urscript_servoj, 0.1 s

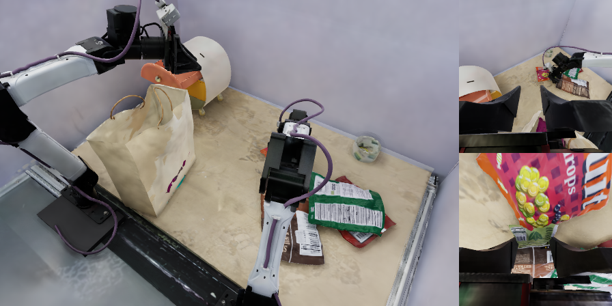R joints 19 129 99 -40 -5 -15, 450 -143 16, 27 19 -94, 57 -82 0, 70. L joints -12 73 74 -12 25 1, 385 156 373, 79 -59 -17, -59 -81 6, 44. Camera -184 -364 819, 56 39 -73, 58 -82 0
servoj([0.3299, 2.2557, 1.7273, -0.7006, -0.0909, -0.2571]) # right
rq_move(53) # right
servoj([-0.2022, 1.2655, 1.2990, -0.2060, 0.4318, 0.0178]) # left
rq_move(127) # left

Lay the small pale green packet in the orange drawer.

servoj([0.3380, 2.2387, 1.7631, -0.6020, -0.1277, -0.2390]) # right
rq_move(60) # right
rq_move(128) # left
